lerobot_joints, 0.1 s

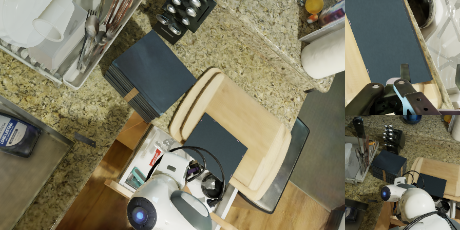R joints -13 -8 4 -153 -78 148 30, 457 -144 114, 30 -59 -75, -35 66 -66, 51. Camera 425 240 1000, 19 -35 -92, 3 -93 36
{"j1.pos": -12.8, "j2.pos": -8.1, "j3.pos": 4.0, "j4.pos": -152.8, "j5.pos": -77.5, "j6.pos": 147.8, "j7.pos": 29.7, "grip.pos": 57}

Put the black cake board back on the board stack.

{"j1.pos": -16.1, "j2.pos": -4.0, "j3.pos": 3.4, "j4.pos": -152.2, "j5.pos": -98.3, "j6.pos": 142.1, "j7.pos": 47.3, "grip.pos": 63}
